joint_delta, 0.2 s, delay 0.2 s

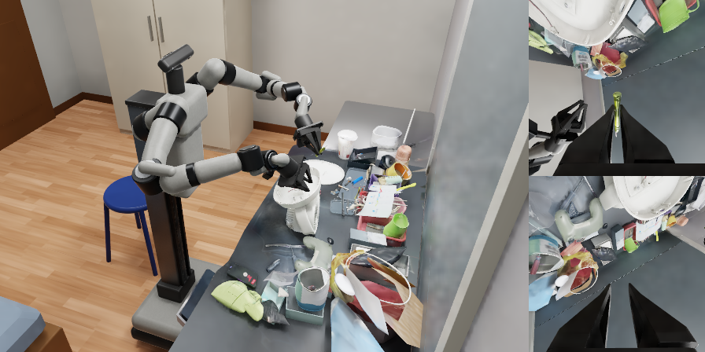R joints -35 63 -13 -116 -38 -47 -51, 517 -162 357, 51 40 -76, 3 87 49, 27. L joints -43 47 -31 -129 -116 -54 -8, 503 19 372, 63 -55 -55, 72 68 15, 9. Camera 768 -1210 1123, -29 77 -56, 94 35 0

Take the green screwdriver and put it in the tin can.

R432366499558517388548507 L500500500500500500500494
